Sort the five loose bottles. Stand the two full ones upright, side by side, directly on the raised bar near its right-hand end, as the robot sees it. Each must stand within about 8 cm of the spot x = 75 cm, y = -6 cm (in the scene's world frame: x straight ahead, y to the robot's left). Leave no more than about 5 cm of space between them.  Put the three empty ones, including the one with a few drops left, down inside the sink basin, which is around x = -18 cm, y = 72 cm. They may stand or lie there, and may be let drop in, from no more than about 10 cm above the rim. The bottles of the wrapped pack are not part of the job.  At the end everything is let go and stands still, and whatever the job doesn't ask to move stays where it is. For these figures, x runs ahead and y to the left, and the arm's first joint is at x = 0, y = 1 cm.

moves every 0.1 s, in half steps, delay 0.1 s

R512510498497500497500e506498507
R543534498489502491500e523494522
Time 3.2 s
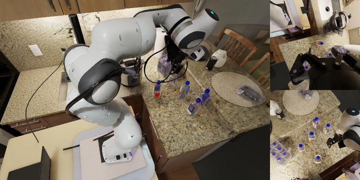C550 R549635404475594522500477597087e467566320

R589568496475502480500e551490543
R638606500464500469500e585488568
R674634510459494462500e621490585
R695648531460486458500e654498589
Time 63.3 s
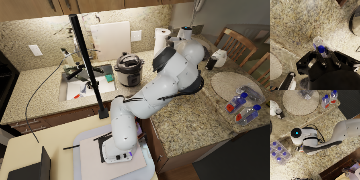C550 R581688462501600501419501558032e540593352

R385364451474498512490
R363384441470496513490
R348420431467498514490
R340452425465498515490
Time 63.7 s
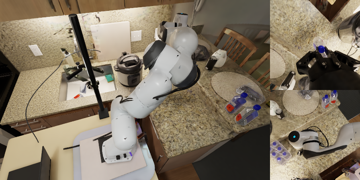C550 R564669456497599489418504557032e531584350

R334478420463498515490
R332492421463498515490
R330496428465496517490
R326496435468496518490
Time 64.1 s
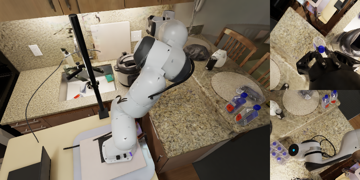C550 R539666446491595471417508555032e523579350

R323492447470494519490
R322490455471494521490
R320488470476494524490
R317486482479496527490e494512535
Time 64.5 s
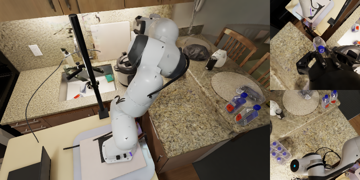C550 R513667437484589457415509551032e519577352

R316486501483496532490
R314486514484496536490
R316486532487498541490
R318486546489500545490
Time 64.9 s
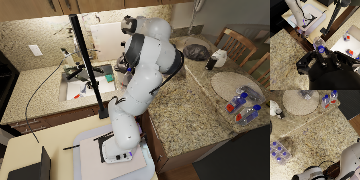C550 R486668436475583450413504549032e516578357

R320486567491500547490
R321488579492500548490
R323490591493500548490
R322492597493498546490
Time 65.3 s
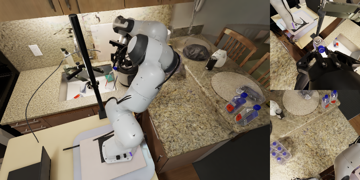C550 R460668441463576447412490547032e517585367

R330496607493494546490
R334500615493490546490
R345524624498488542490
R359550628503486537490
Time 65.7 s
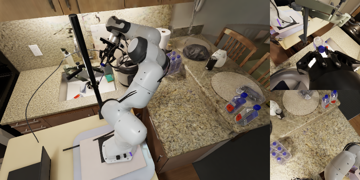C550 R435669453453569446413475543032e514598383

R387592624513484530490
R410622617520482523490
R436632601524484518490
R455632587525486515490
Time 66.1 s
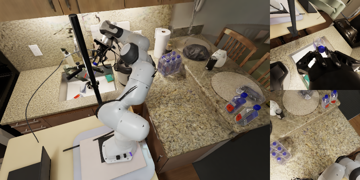C550 R417681468450569447414463534032e503615397

R473612569522490512490
R483594555519492509490
R492568542514494506490
R495552533512494505490
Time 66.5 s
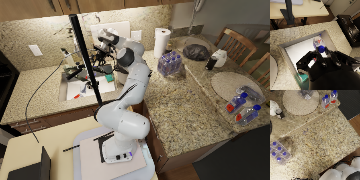C550 R411697476450573453414457526032e497624401

R497534524507496504490
R499524517503496503490
R500520513
R500520513
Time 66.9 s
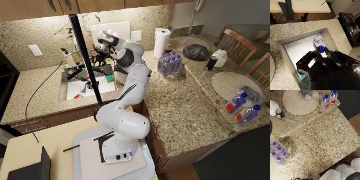C550 R411700478450574456414456524032e496626402

R499520511
R499520511
R498518509
R502510508
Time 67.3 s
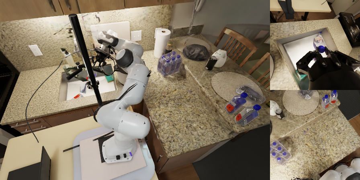C550 R411701478450574456413455522032e495627402

R504502507
R507494504
R505492503
R502492499
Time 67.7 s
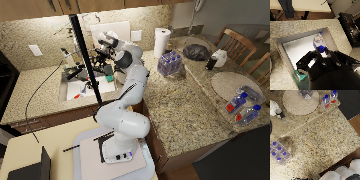C550 R411703479449573455414454522032e494630403

R499494496
R498496494
R498496494
R501496496
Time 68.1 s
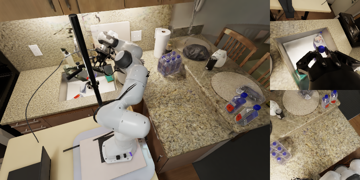C550 R411702480449573455414454522032e494630403

R501498496
R501498496
R503498495
R503498495
R503500495
R503500497
R503500497
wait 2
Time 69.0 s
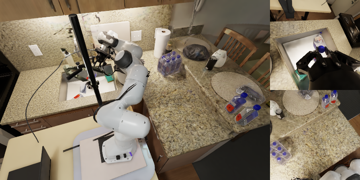C550 R411702479450573454414454522032e494629403

hold
hold
R497500503
R497500503
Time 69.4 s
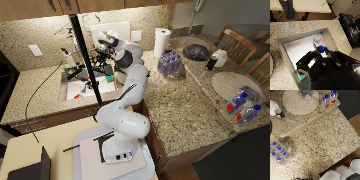C550 R411702479450574454414455522032e494629403

R497500503
R497500503500502500534
R497498503500502500534
R501482502499502502534
R504466499495502504525
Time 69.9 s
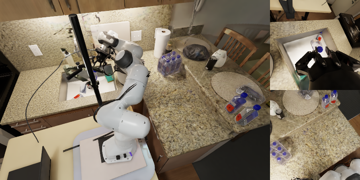C550 R411702479450574455414454522044e494629403

R511426495488502508517
R519390488481502512508
R521388487479502513500
R520400492482502510500
